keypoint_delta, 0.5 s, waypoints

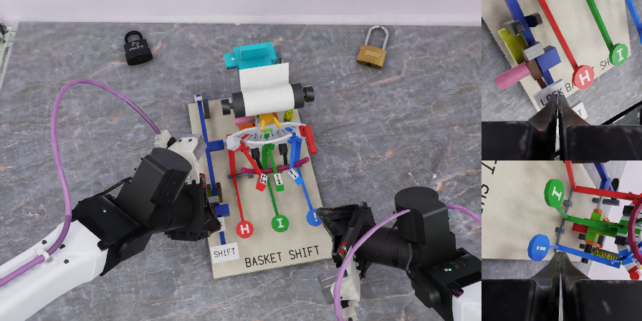R 128 757 248, -81 50 31, -36 -84 41, 0. L -53 760 241, 49 77 40, 87 -46 -19, 0. Camera 868, -1 91 42, 100 1 0

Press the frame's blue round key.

R500500501500500499500500499 L499460504500499502500499502
